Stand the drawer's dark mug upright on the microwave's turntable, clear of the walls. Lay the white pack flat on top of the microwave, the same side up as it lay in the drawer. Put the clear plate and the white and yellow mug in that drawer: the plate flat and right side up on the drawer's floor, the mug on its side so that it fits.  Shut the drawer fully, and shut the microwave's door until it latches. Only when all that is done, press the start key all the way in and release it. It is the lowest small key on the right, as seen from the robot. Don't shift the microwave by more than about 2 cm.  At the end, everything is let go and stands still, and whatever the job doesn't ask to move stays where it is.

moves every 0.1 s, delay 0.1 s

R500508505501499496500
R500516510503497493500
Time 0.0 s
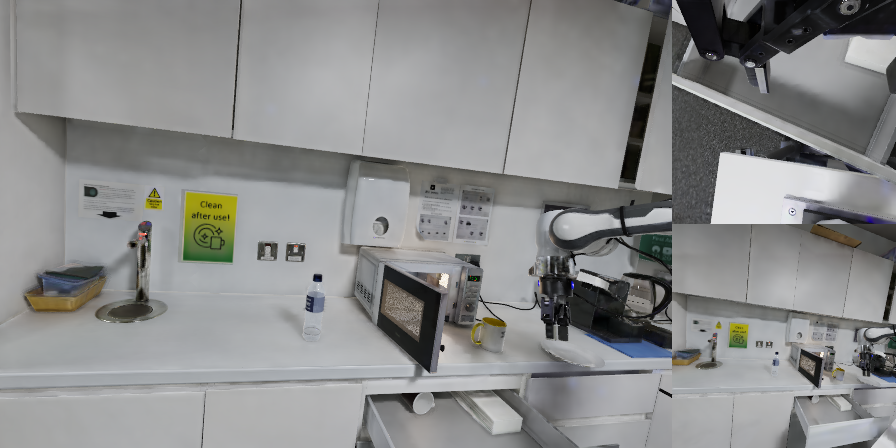C508 R652591448499595467421479442087e710504368

R500534522506495485500
R500548532509493478500
R499563541511491471500
R498572547513489468500
R496577551515489469492
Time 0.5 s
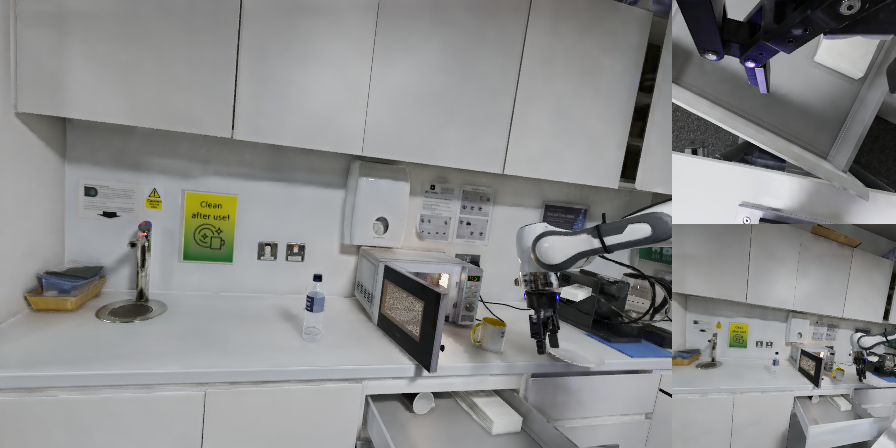C508 R654604457521595478424502435087e702501376

R494578554517490472492
R493570552518492480485
R492561550519493486491
R492551546519494493481
R493544544520495497488
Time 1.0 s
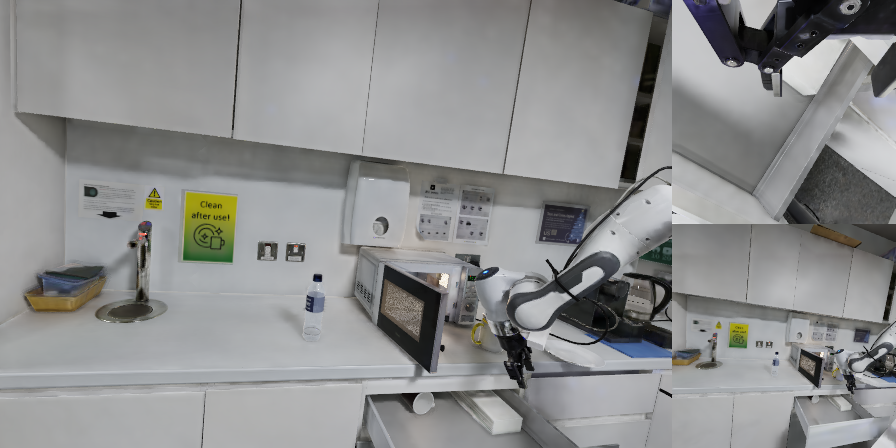C508 R653631473551586504439539431069e684500399

R492540541521495501476
R493539538522495504485
R494539534522495506472
R495539531522495508481
R496538530521495509475
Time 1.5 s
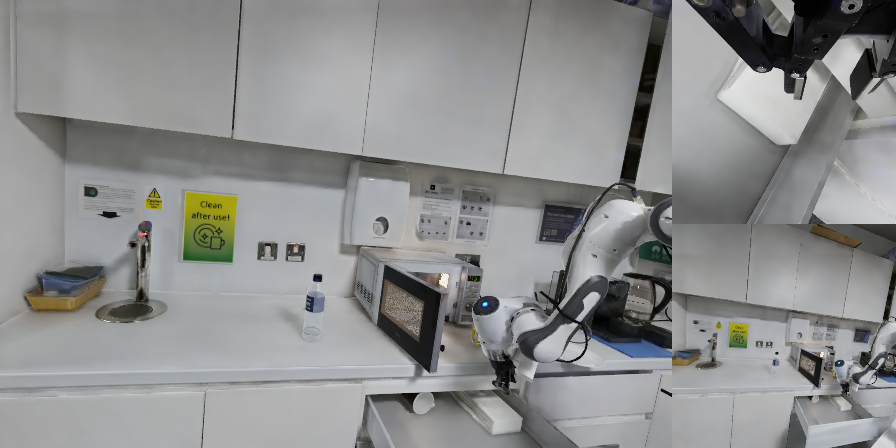C508 R651645488549581532444557440036e676504412

R496538529521495510484
R495536528519495510474
R494535527518496509483
R492529524513497508487
R490523522510498506500
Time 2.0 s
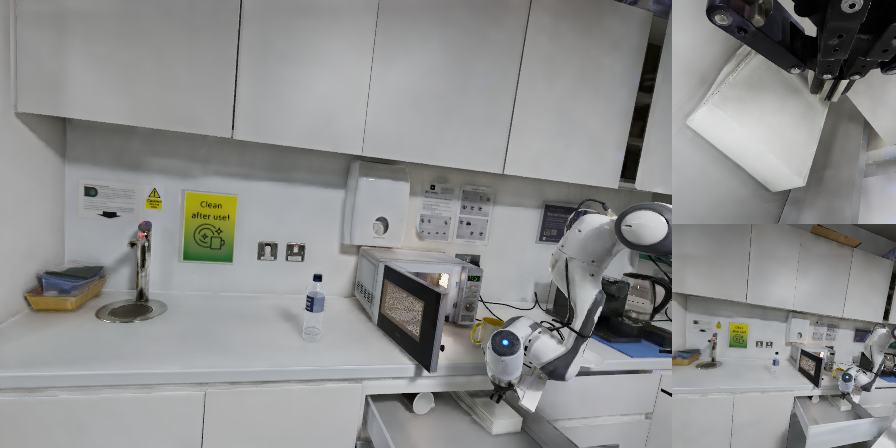C508 R651657497538574556442566452003e671509423

R490517521506499504500
R490513520504499502500
R492508517503499501500
R494505513
R496508509
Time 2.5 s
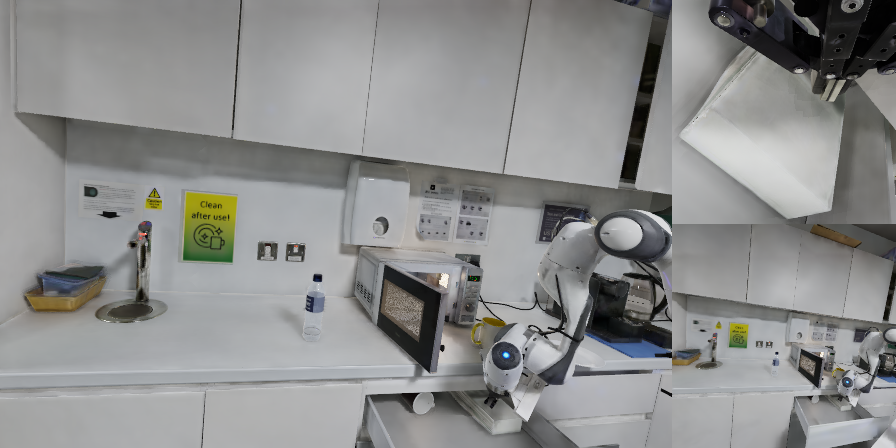C508 R650663502534572560440566455000e668513430

R497513507
R497516506
R497518506
R497513507
R497508508
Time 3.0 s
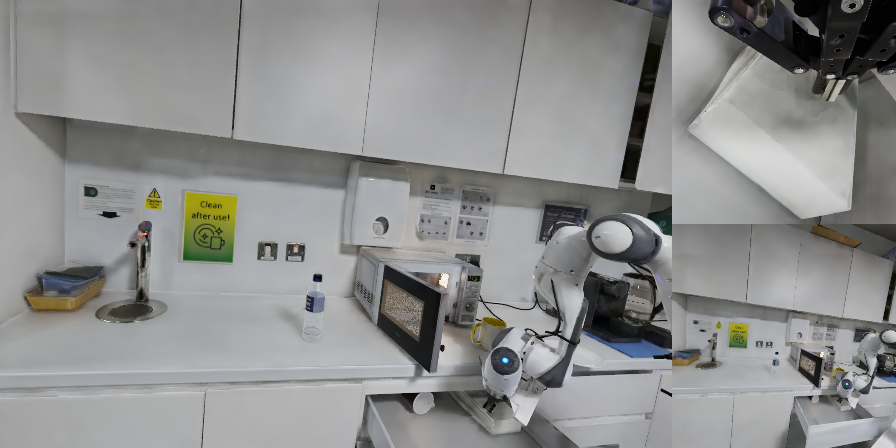C508 R649667502534572560440566455000e666516433

R497503508
R497502508
R497502507
R498502507
R498502505
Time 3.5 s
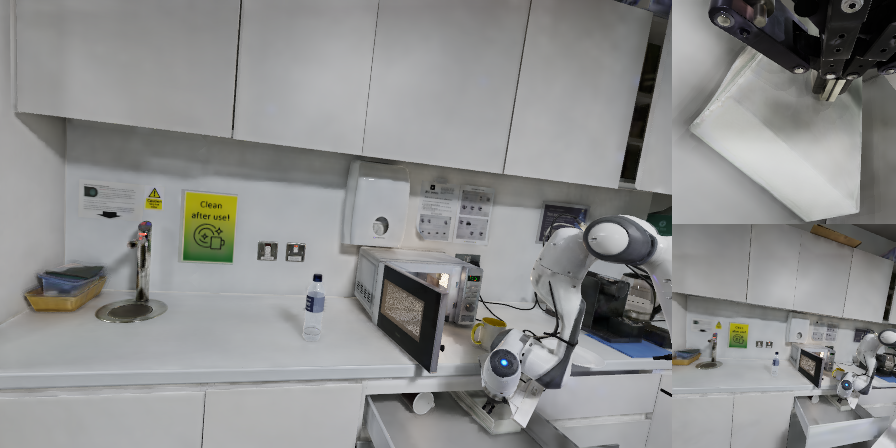C508 R649668502534572561440566455000e665517434

R499503504
R499502502
R499502501
hold
hold
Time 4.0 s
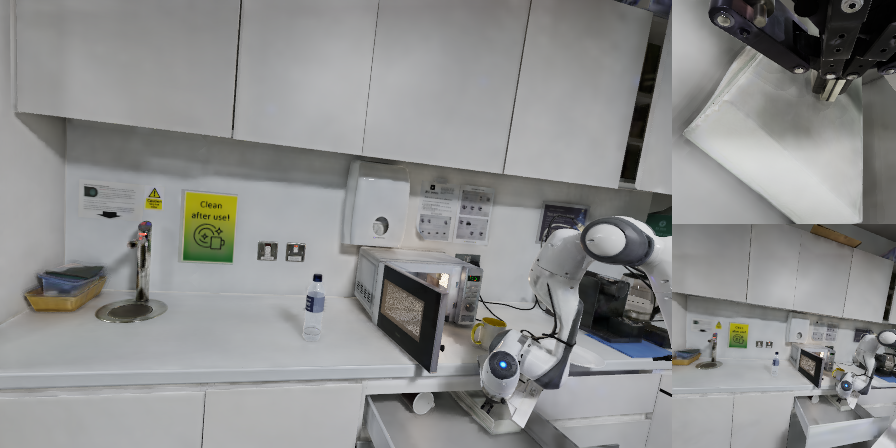C508 R649669504534571562440567456000e664517434

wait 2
R500503499
R500505499
R500505499
R500505499
R500505499
R500505499
R500505499
R500505499
R500505499
R500505499
R500505499
R500505499
R500505499
R500505499
R500505499
R503502491498502500500
R506500484497503500500
R510500472495504501500
R515500461494506501500
R519500450492507501500
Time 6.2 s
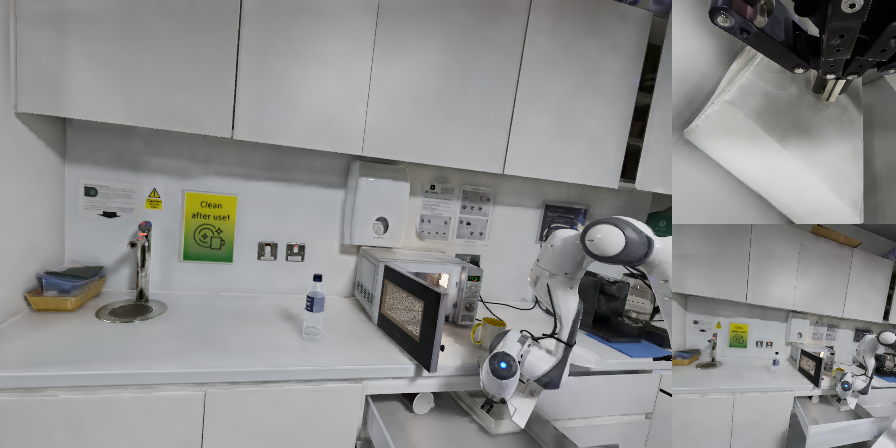C508 R649669503534571562440567457000e665517434

R522501442491508501500
R523501438490508501500
R524501437490508501500
R524501437490509501500
R524501437490509501500
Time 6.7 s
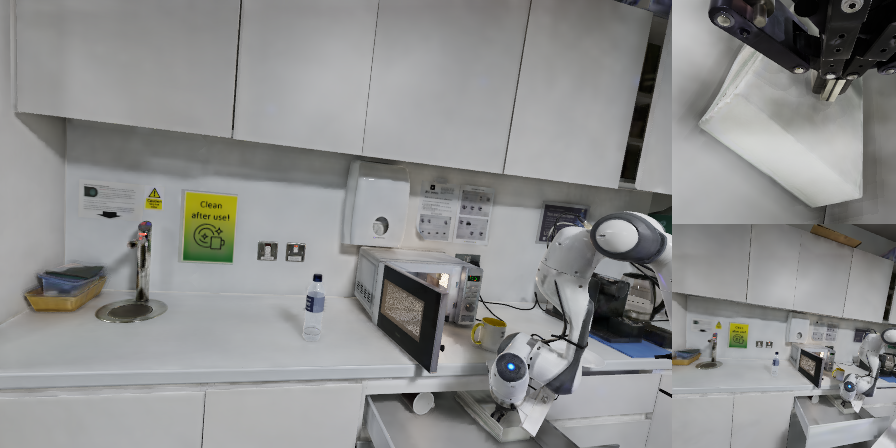C508 R653669491537574556437565457000e666514430

R520500445491508501500
R518498453492506501500
R511491474493505501500
R506484492494504501500
R500481509495502501500
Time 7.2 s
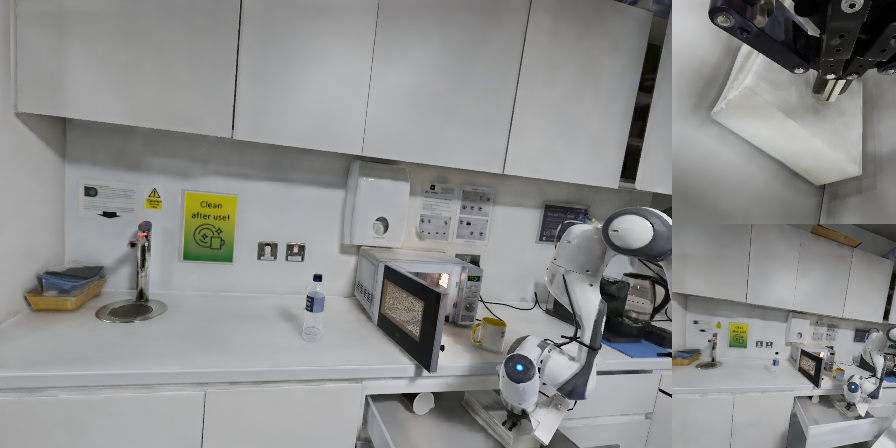C508 R657668481540577550434562458000e668511426

R495478524497500501500
R493484529499499501500
R492491528500498500500
R495499520
R497505514
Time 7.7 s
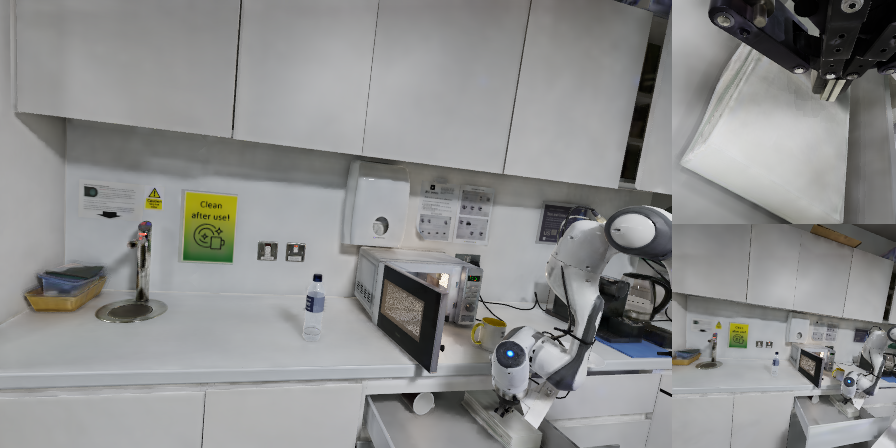C508 R655664490540577550434562458000e669511426

R500506509
R501503505
R502504503
R502506502
R502508501
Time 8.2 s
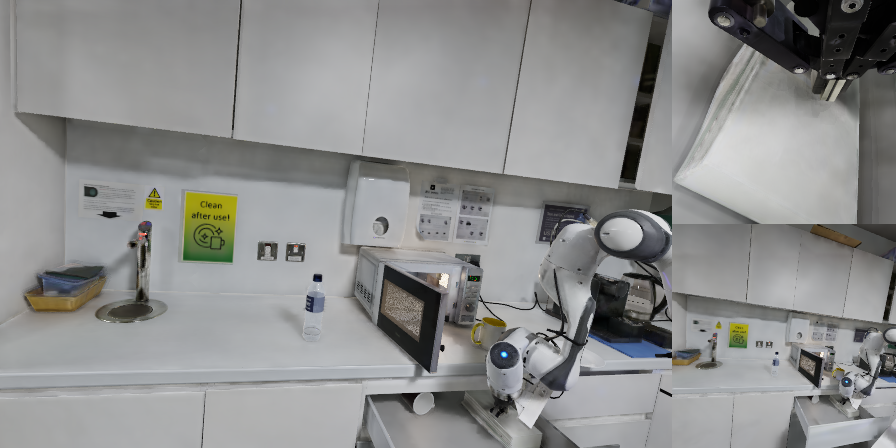C508 R654667492540577550434562457000e667513429

R502510501
R502507500
R502505500
R502504500
R502504500
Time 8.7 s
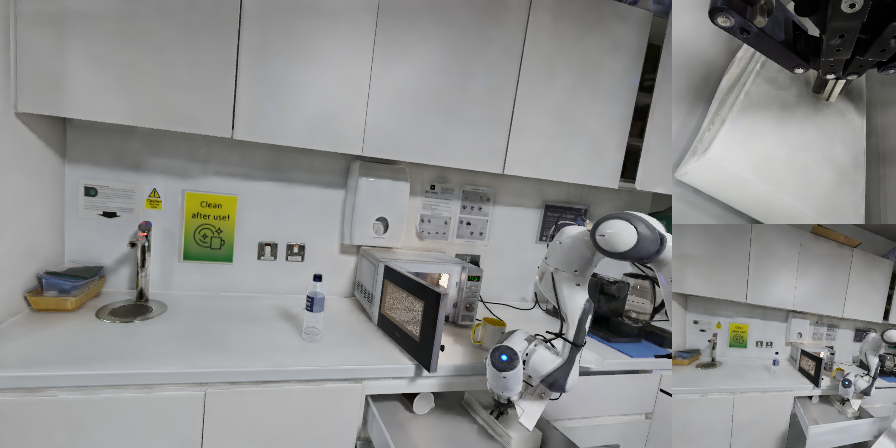C508 R654669493540577550435562457000e667514431

R502504500
R502504500
R502504500
R502504500
R502504500
R502504500
R502504500
R502504500
R502504500
R505502493496504502500
R508500486494507503500
R512501474490513504500
R517501463486517506500
R521502453483519506500
R523502446482520507500
R524502442483518506500
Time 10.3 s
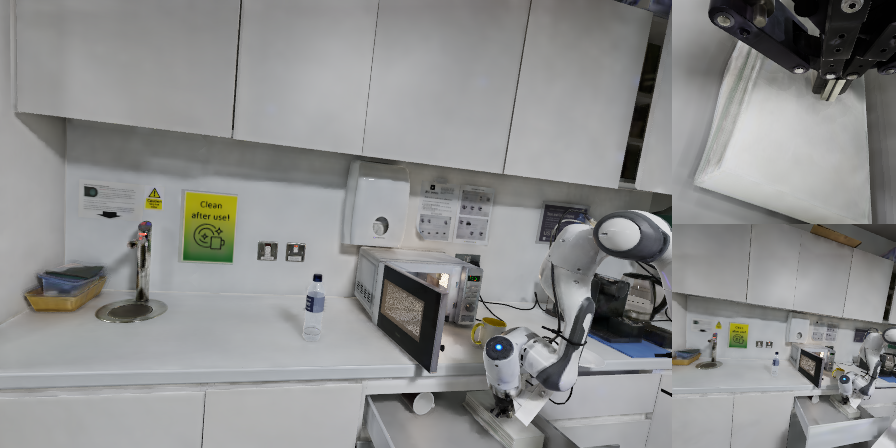C508 R656669488543582537425556464000e669513430

R524502440484516506500
R524501439486513504500
R523501439488510503500
R523501439490508502500
R522501439491506501500
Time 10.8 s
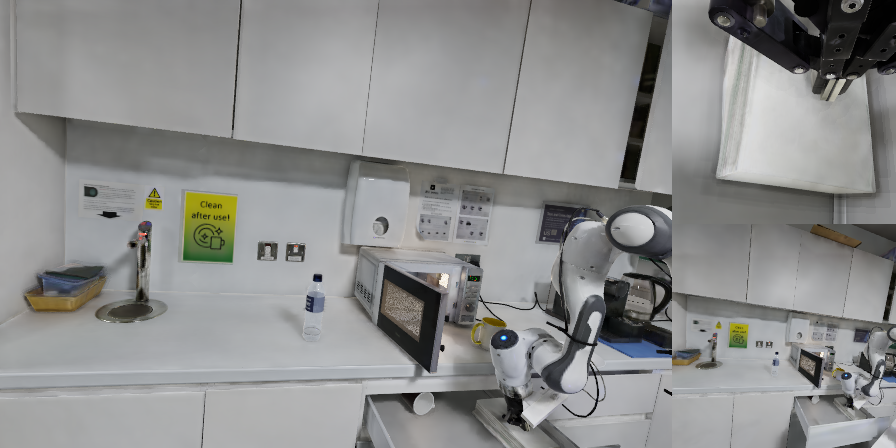C508 R662669475545587520418549471000e673510426

R522500439492505500500
R522500439492505500500
R521499445493505500500
R519498451494505500500
R512491472495504501500
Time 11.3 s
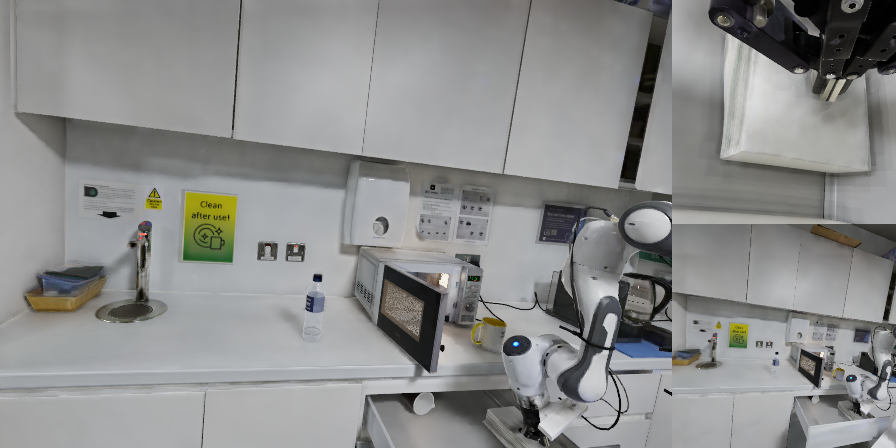C508 R668669461547587513418549471000e674507422

R505485490496503501500
R494480504497502502500
R486475514
R467478514500500503500
R452482509502500504500
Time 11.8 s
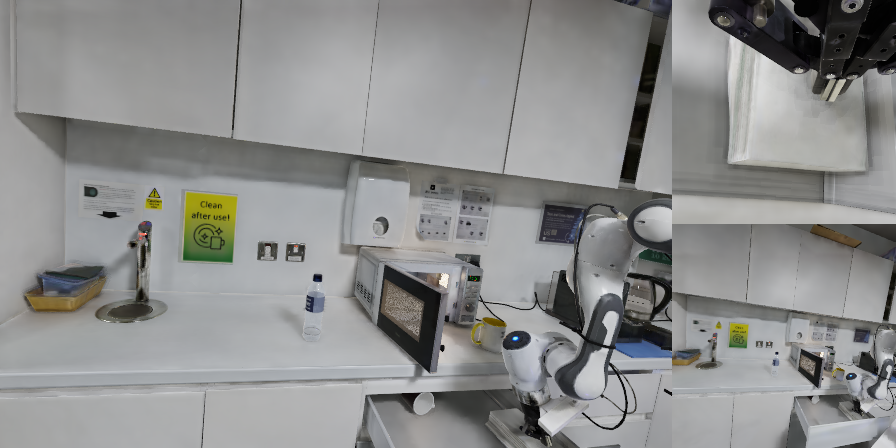C508 R666667460546588509416546472000e675506419

R441488502502499504500
R435492497502499504500
R445495496501500503500
R456498496500501502500
R475499497
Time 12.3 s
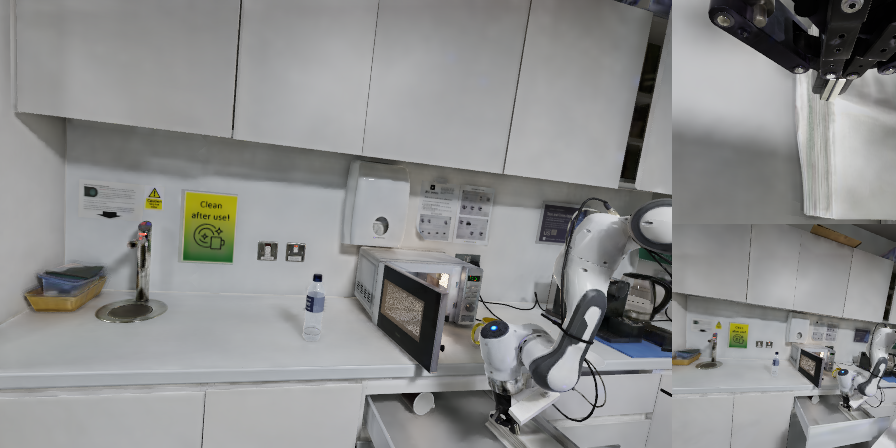C508 R644664463539591515414542472000e671506417

R489499497
R498497497499503500500
R501496496
R502494496
R502494497
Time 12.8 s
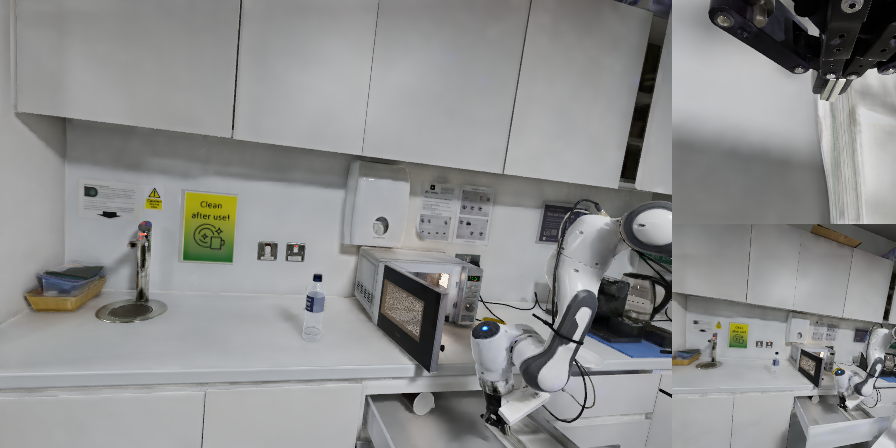C508 R639665463539591514413541472000e669508419

R502494497
R502494498
R502494500
R502495500
R502497500
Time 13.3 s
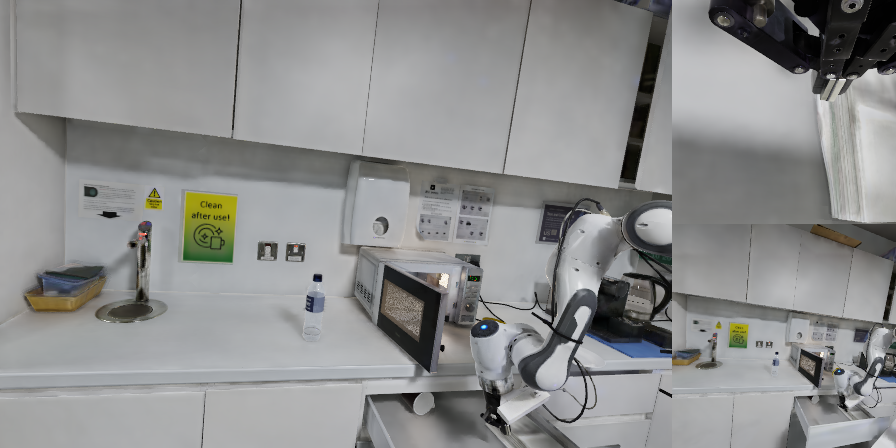C508 R639664462539591513413541474000e669508419

R503499499
R503500499
R502501498
hold
hold
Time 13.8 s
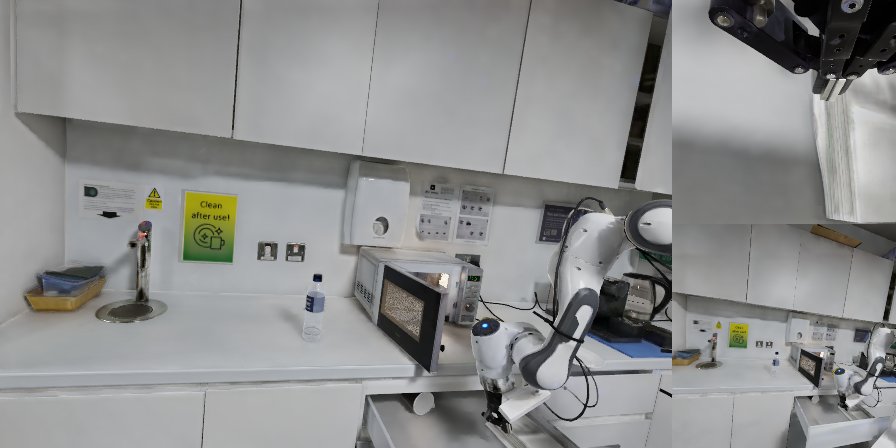C508 R639663462539591513413541474000e670507418

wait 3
R501510504500502497500
R503520508501504494500
R506536514502506490500
R507550520503508487500
R512551522503507488500
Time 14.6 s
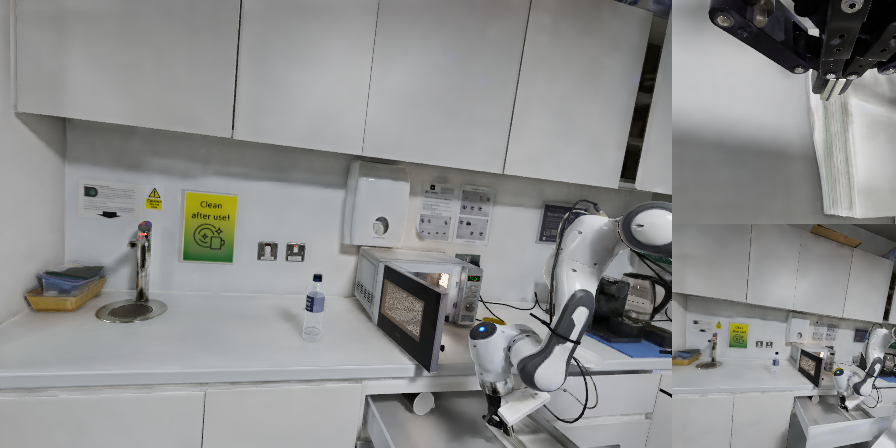C508 R641666463544589512414545477000e668509421

R517548521503505490500
R522535519503502493500
R525522518503500495500
R521512516504500497500
R516507514504499499500
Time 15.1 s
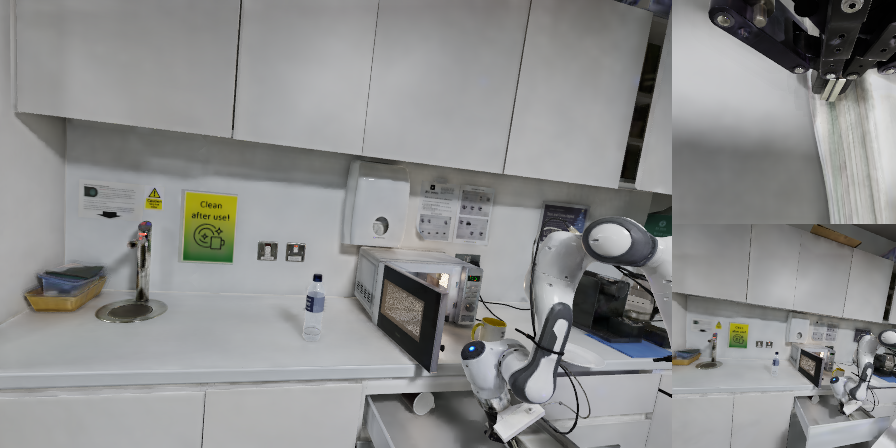C508 R649678467552585508417553481000e661518432

R514506511504499500500
R515506509503499500500
R513505507
R510505505
R510495505502500500500
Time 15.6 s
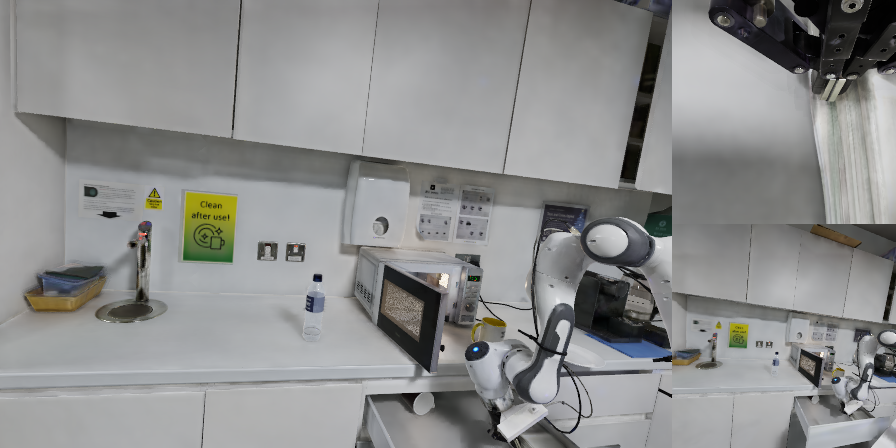C508 R652678469552585509417553481000e662518433

R510486505502500502500
R510477505502500503500
R511469505501500503500
R514464504500500503500
R516462503500500503500
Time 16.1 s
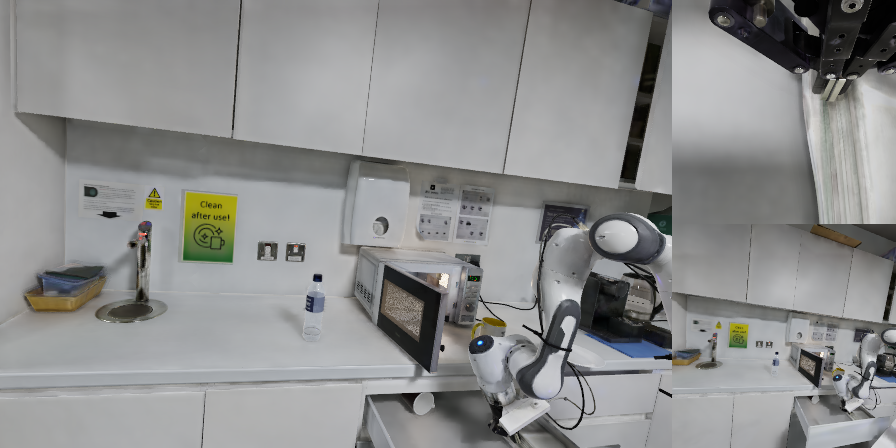C508 R652674470549587510415550482000e665514430

R520463502500500503500
R523464501500500503500
R526468502499500503500
R525471502499499504500
R526477503499499504500
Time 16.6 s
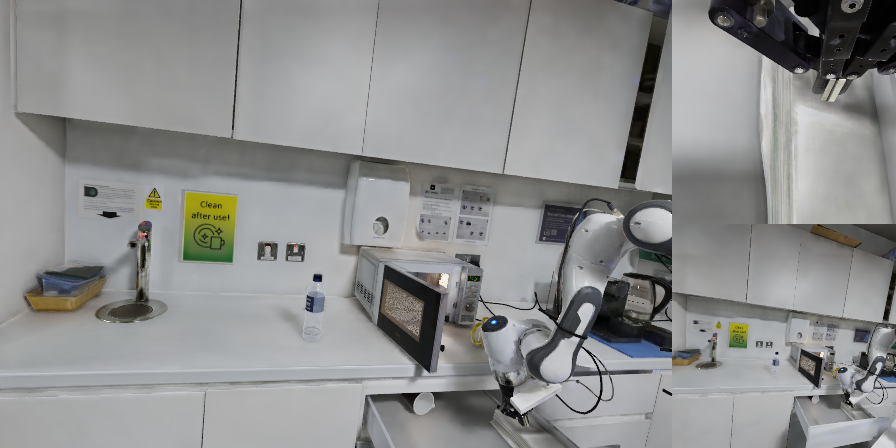C508 R658662471545589509413546481000e674506419

R528482504499499505500
R528488504499500506500
R526492504500500506500
R518496503500500504500
R509498501
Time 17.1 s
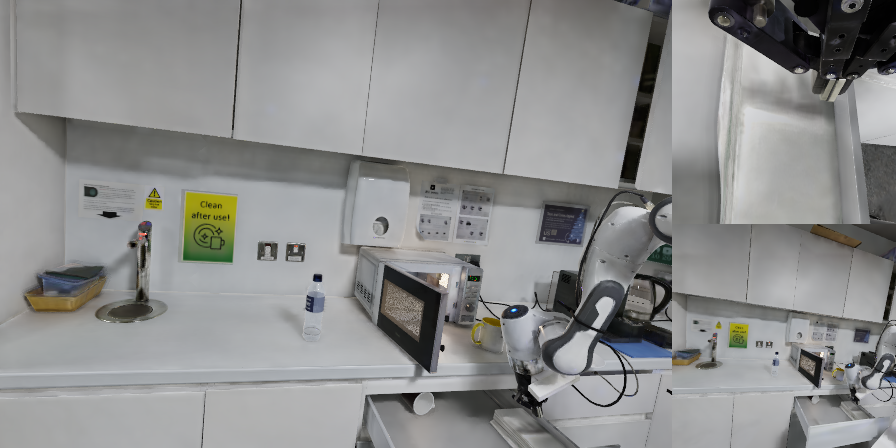C508 R668656473540591508411541481000e682502411

R503492500499499506514
R502485499499499510510
R505478500498500513522
R508473499498500515513
R509475499498499515526
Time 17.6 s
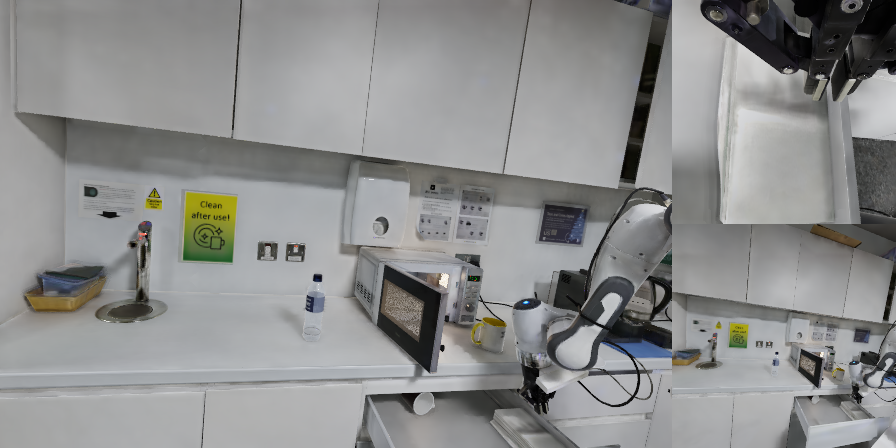C508 R670652473532595505407532480016e686501405

R509478498499499515517
R508484497499499514528
R507487497499499513522
R506490497499499513527
R504491498499499513519
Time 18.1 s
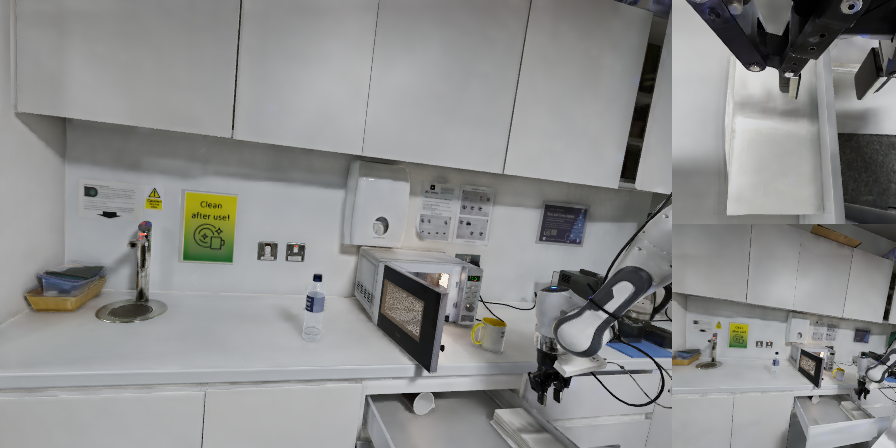C508 R674645472515599502403515480051e694499393

R503492498499499512522
R502493498499499511513
R499496499499499508511
R497498499500499504500
R496500500
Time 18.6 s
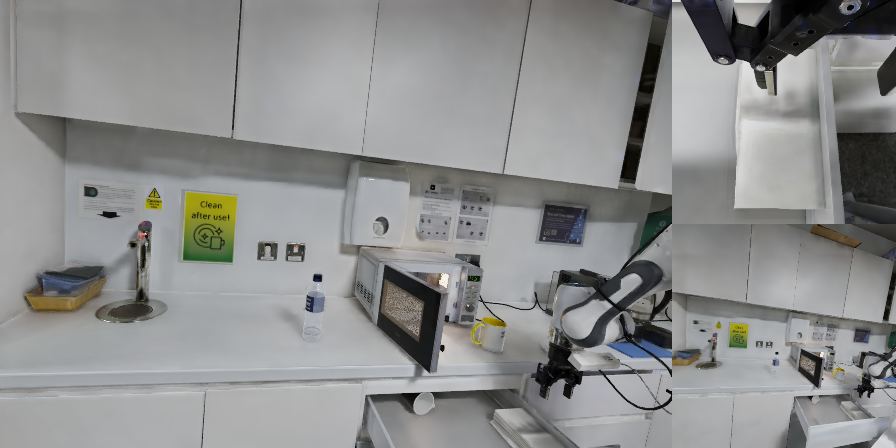C508 R676642471502600500402502480077e700499388

R496501500
R497501501
R497501501
R498501501
R499501502
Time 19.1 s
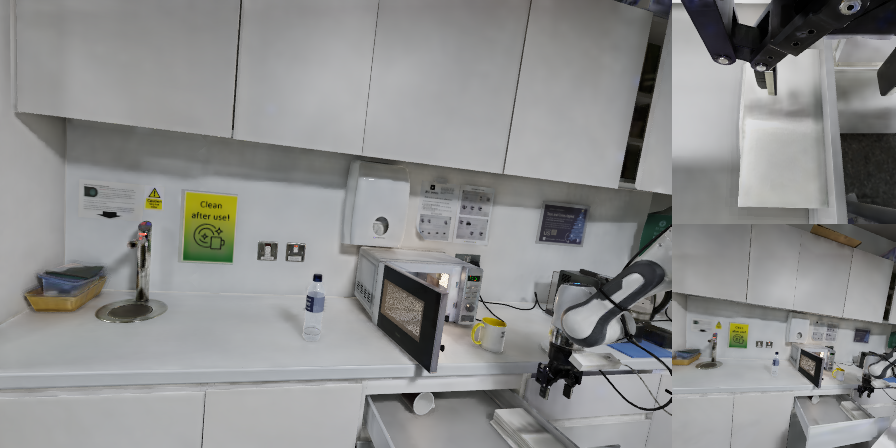C508 R675642471501600500402501479077e701499387

R500501502
R500501502
R500501502
R500501502
R501501502
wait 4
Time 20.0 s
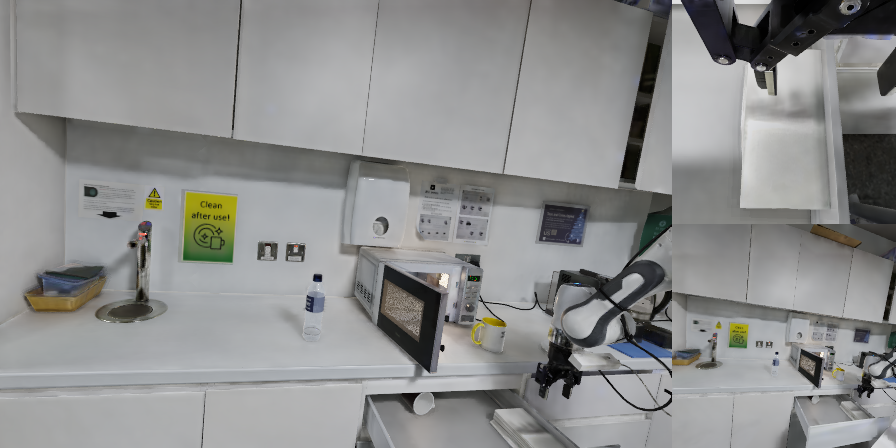C508 R675642471500600501402500479077e701499388

hold
hold
hold
hold
hold
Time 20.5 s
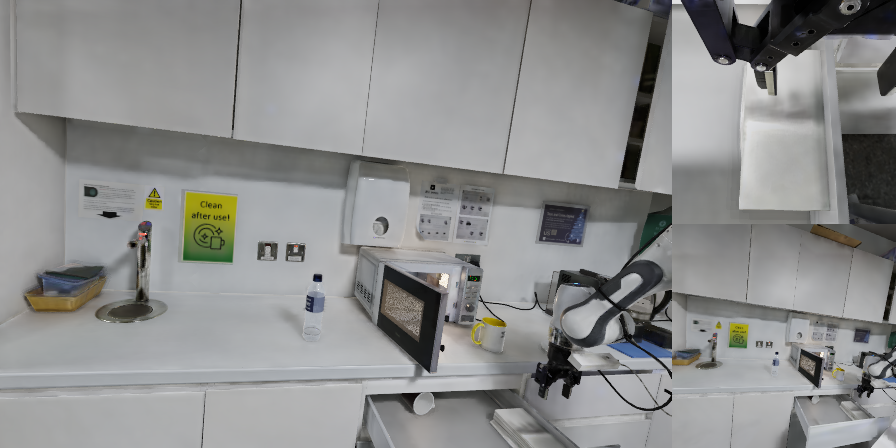C508 R675642472501600501402501479077e701499388

hold
R493504498500500497489
R485508497501500493489
R475514495502500489477
R468518495503500487485
R466521495503500486472
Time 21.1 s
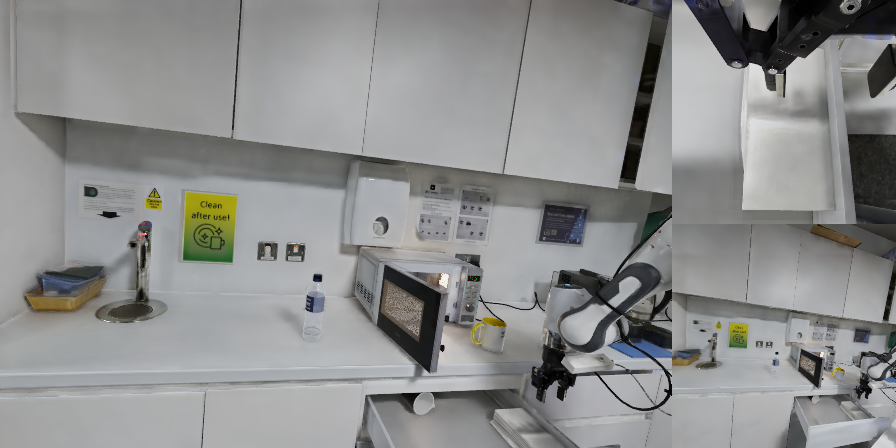C508 R671644471508600502403508479061e697499391

R466522496503500485481
R467523497503501485474
R467524497503501484484
R467530498502501482473
R465535498502501480480
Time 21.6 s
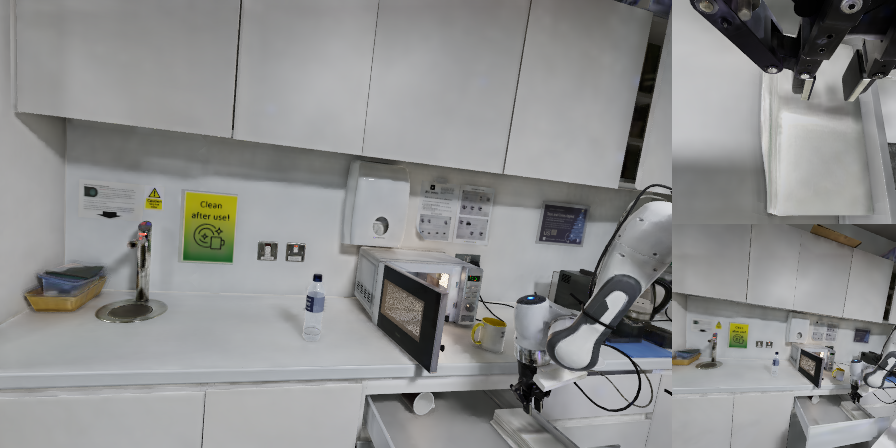C508 R658651468526596508406527479025e685500402

R465544500503501480483
R466552502503502479492
R473556504503502481491
R479556506502502483500
R492550507501501488500
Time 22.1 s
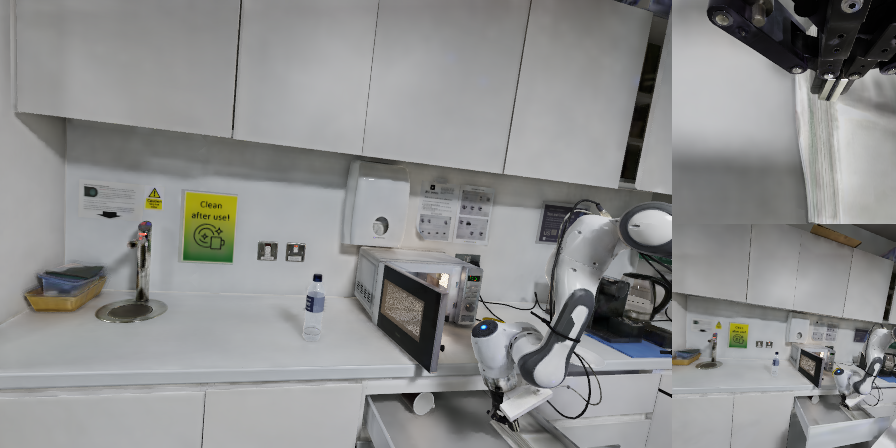C508 R647666467547587512415549481001e668509422

R504542509501501492500
R514527510501501495500
R518514510501501496500
R516503508
R513498506
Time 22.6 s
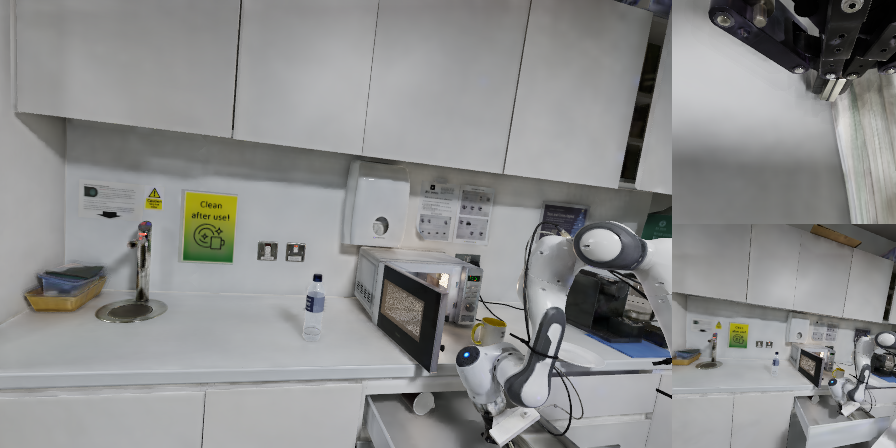C508 R649680469555583511419556482000e658521434

R500500500
R500500500
R498500498
R498500498
R502500499
R506499500
R509496501
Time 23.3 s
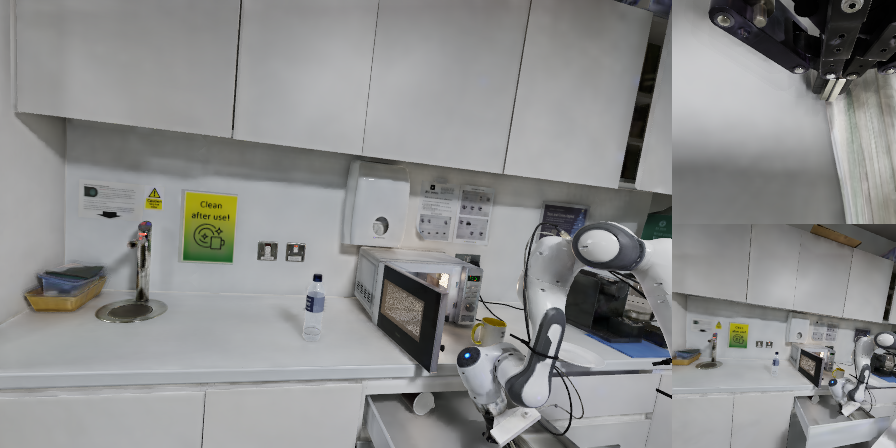C508 R650681470556582512420557483000e658521434

R512494501
R512487500
R511480498
R509474498
R509469498
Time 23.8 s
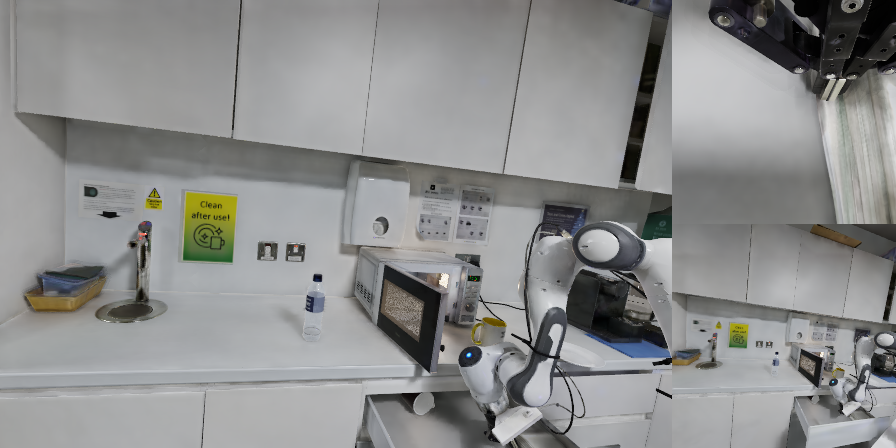C508 R652680471556582512420557484000e658521434

R509473497
R510478495
R510483494497500499500
R510487493497501499500
R510489493497501499500
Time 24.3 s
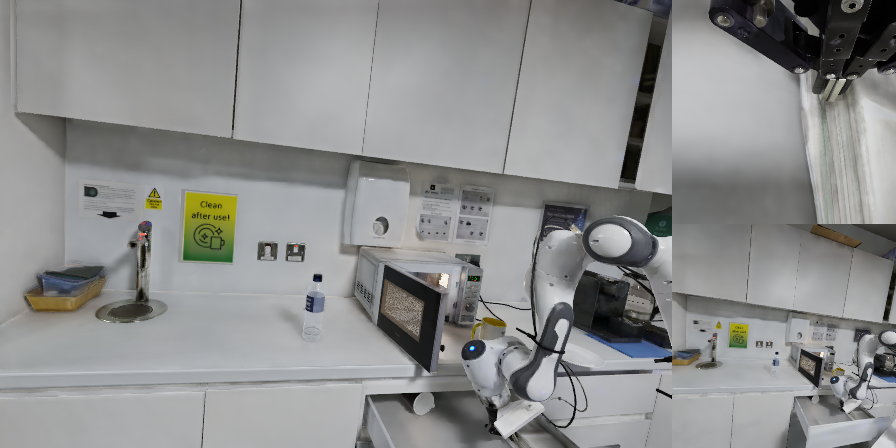C508 R652675472555582514419557483000e661517431

R509489494497501499500
R509489494497501499500
R508491495
R508494497
R507497498
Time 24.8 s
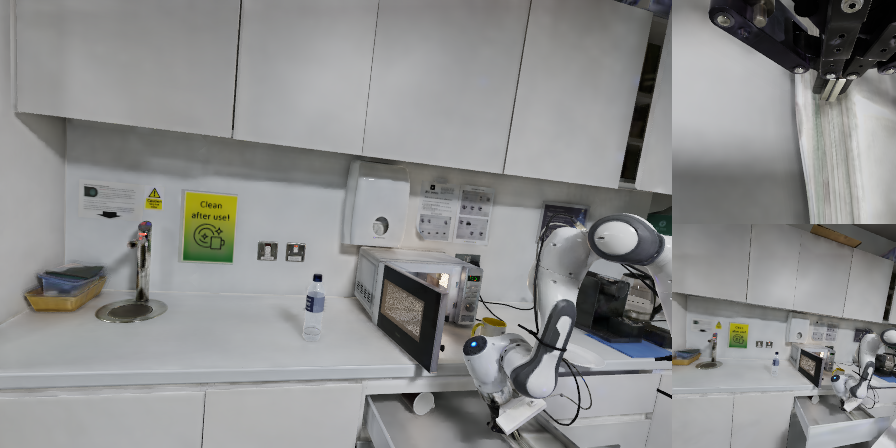C508 R652673471554583512419556482000e662516430

R505500499
R504501499
R503502499
R503502500
R503502500
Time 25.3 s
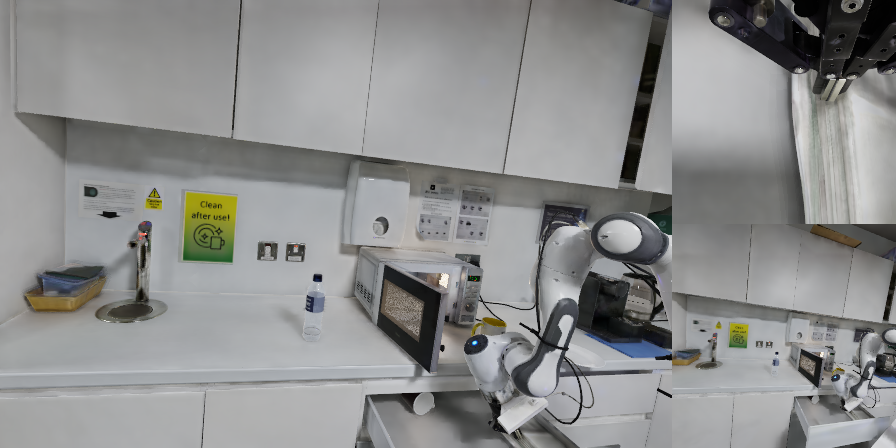C508 R653672470555583511419556482000e664514429

R503502500
R503502500
R503502500
R503502500
R503502500
R503502501
R506499501
R508496502
R509490502500501500500
R510484502500501502500
R512477503500500503500
R514473504499500504500
R518472505499500505500
R522472506499500506500
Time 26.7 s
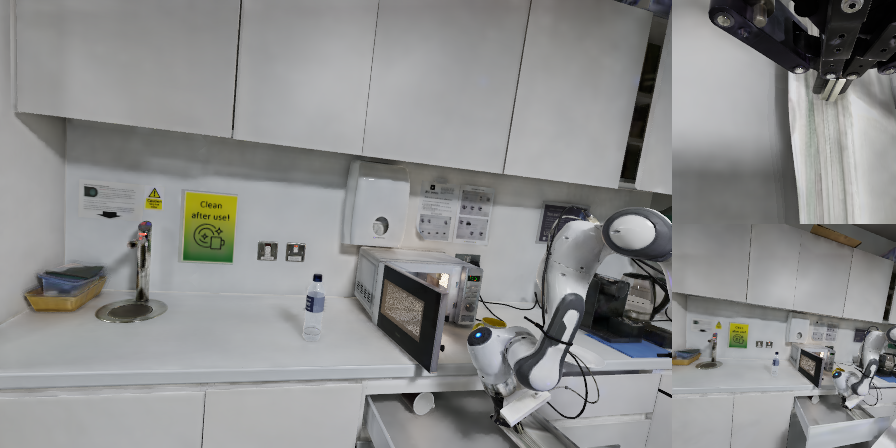C508 R654667470552585510417553481000e667511425

R526475506500500506500
R530478507499500506500
R533483507499501506500
R536487507498501506500
R536493507498501506500
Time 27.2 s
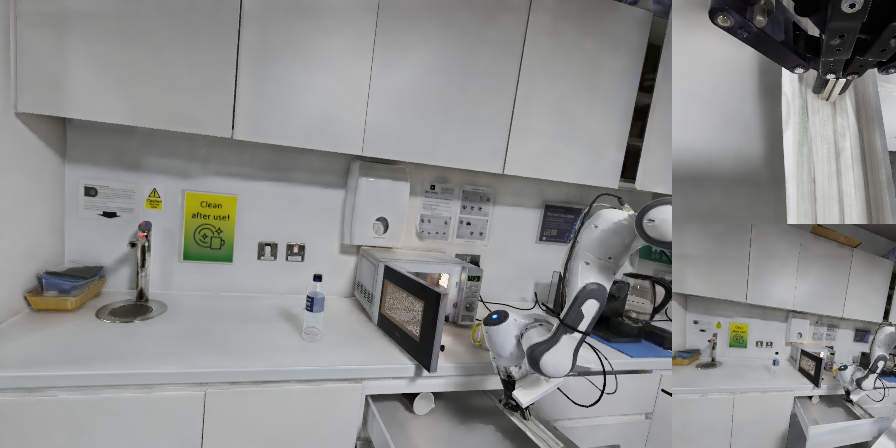C508 R659657472546588510414547481000e676504415

R535498506498500507500
R528504505498500507500
R520508504498499507500
R506509502500498507500
R493509503501497506500
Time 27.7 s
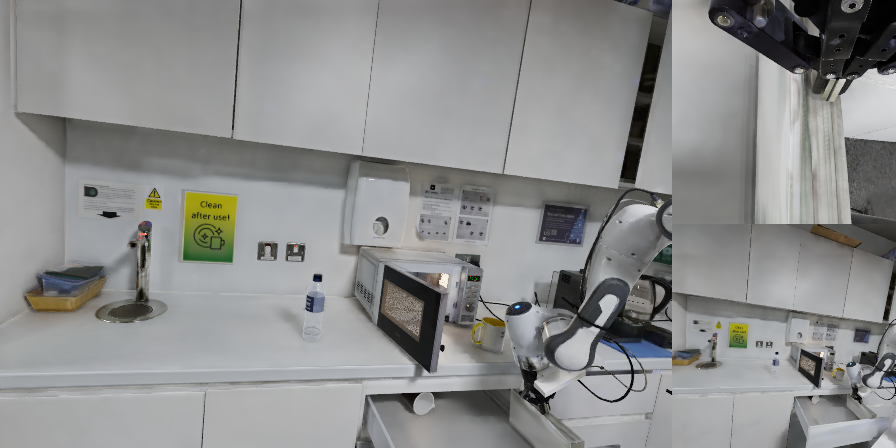C508 R674653473543590506412544482000e684501409

R485500503501497510514
R482491503501497513510
R483484503500497518522
R485479502500498520513
R488477505501498520526
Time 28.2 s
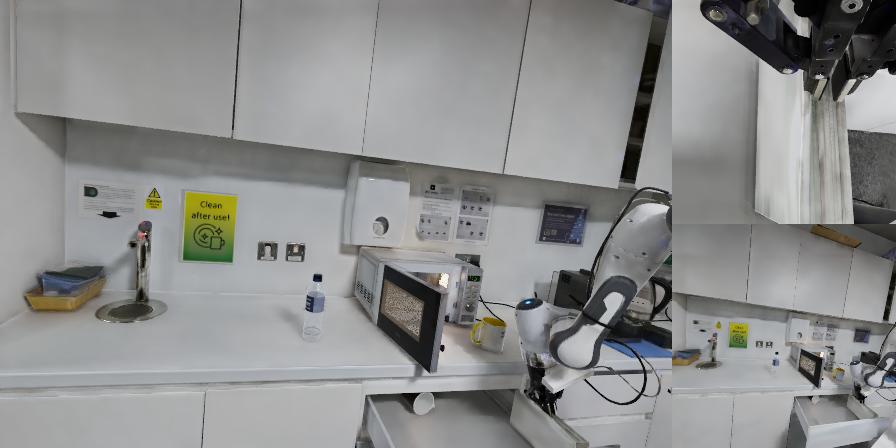C508 R675652471535594502408535481017e687500405

R490477508502498519517
R490479510503498518528
R490482510503498517522
R490484511504498516527
R490485511504498515518
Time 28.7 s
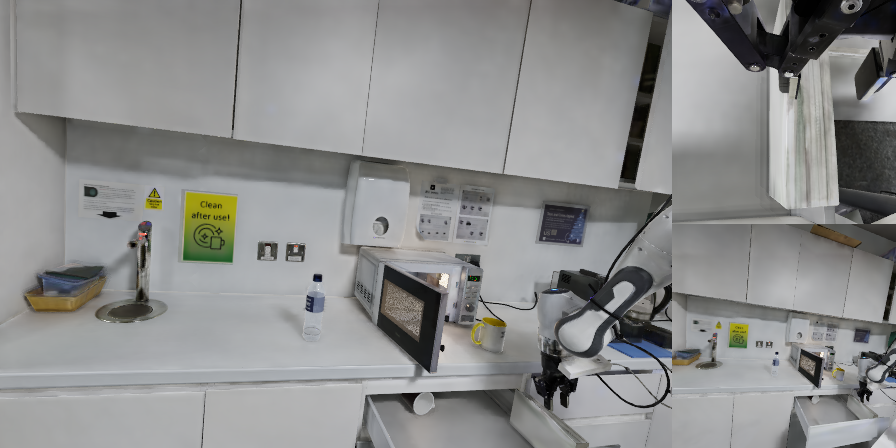C508 R677646469517599497403516480051e695499394

R489487512504498514522
R489487513504498513513
R489489515504498510511
R488491516505499507500
R488493516505499504500
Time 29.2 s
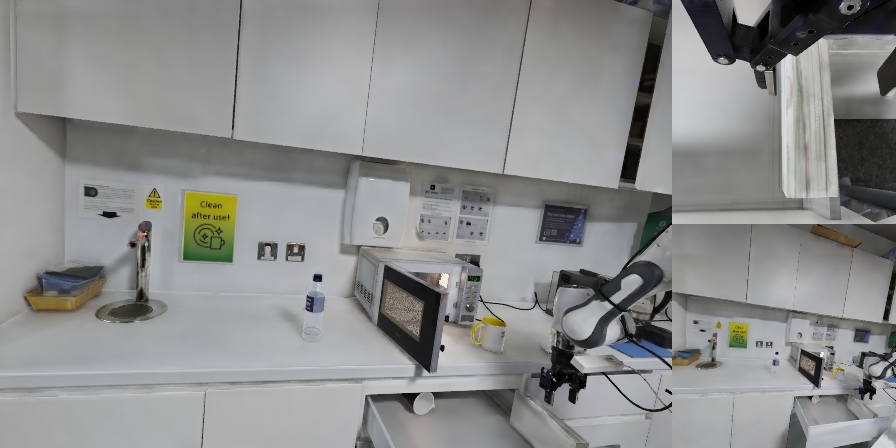C508 R678644468503600495402502480077e700499388

R488494516505499503500
R488495516505499502500
R489495517505499502500
R491495516504500502500
R494496513503500501500
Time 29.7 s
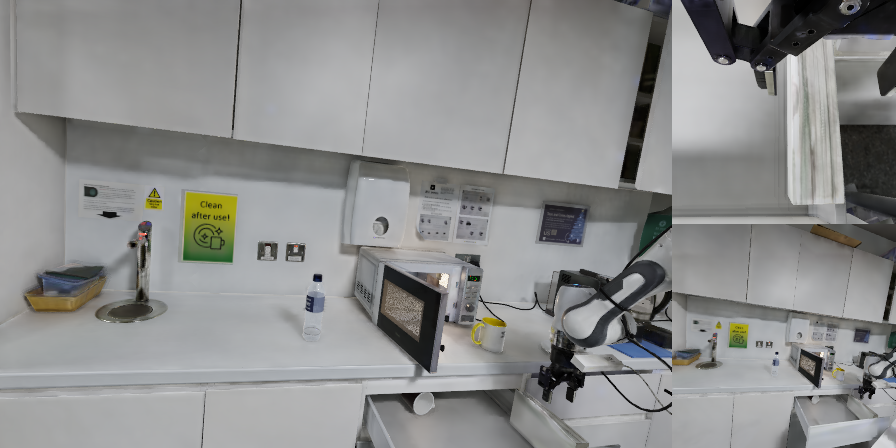C508 R676643469501600498402500479077e701499387

R497498509
R499500505
R500502502
R501502501
R501502500
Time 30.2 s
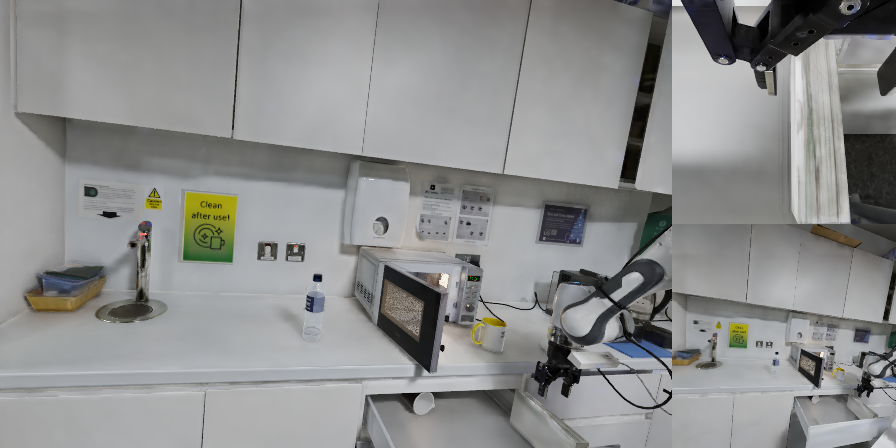C508 R675642472500600500402500478077e702499388

R501502500
hold
hold
hold
hold
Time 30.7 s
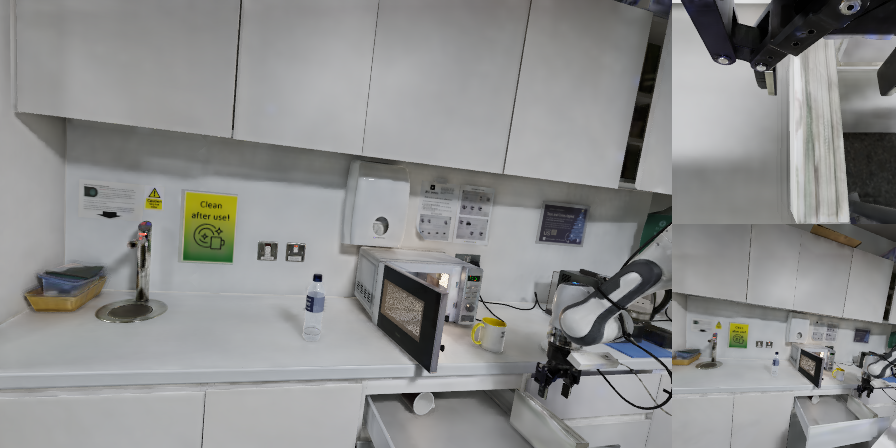C508 R675642472500600499402500479077e701499389

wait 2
R500510502
R500520504500500501500
R500533503
R500543502
R501547500
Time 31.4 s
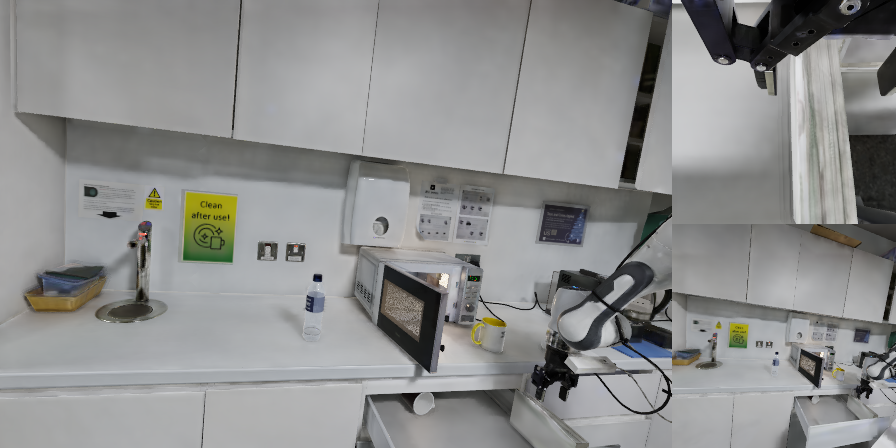C508 R674647473499600501402499480077e698499395

R503548500
R504542500
R504536502
R504523503500498499460
R502514503500497500460
